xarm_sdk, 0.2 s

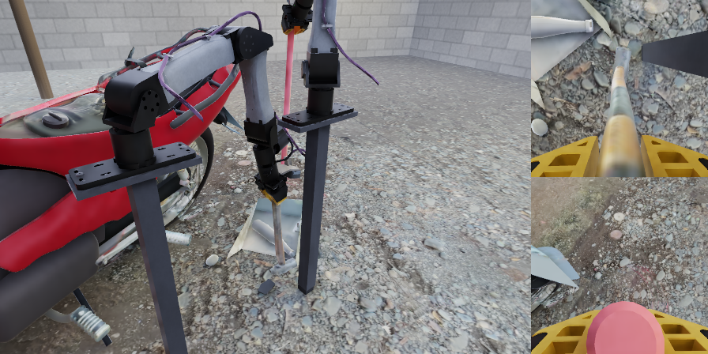R 379 -475 779, 70 -26 -67, -35 -94 -1, 23. L 107 -182 326, -9 -20 -97, -100 4 9, 22. Camera -531 367 853, 69 -55 -47, -62 -78 0
right.set_servo_cartesian([379.1, -474.9, 778.9, -179.0, -48.1, -21.4])
right.set_gripper_position(212)
left.set_servo_cartesian([107.5, -181.8, 325.8, 174.9, -12.0, -91.1])
left.set_gripper_position(202)

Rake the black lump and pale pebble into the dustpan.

right.set_servo_cartesian([379.1, -475.0, 779.0, -179.0, -48.1, -21.4])
right.set_gripper_position(0)
left.set_servo_cartesian([82.9, -133.3, 317.8, 168.1, -2.7, -90.1])
left.set_gripper_position(0)
